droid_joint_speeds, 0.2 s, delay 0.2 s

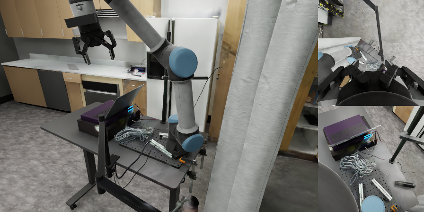R joints -107 -80 34 -33 -92 -75, -5 422 623, -2 -20 -98, 52 83 -18, 85. Camera -703 661 746, 73 -54 -41, -59 -80 0

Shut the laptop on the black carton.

[-0.57, -0.26, 0.53, -0.38, 0.11, 0.15, 0.00]
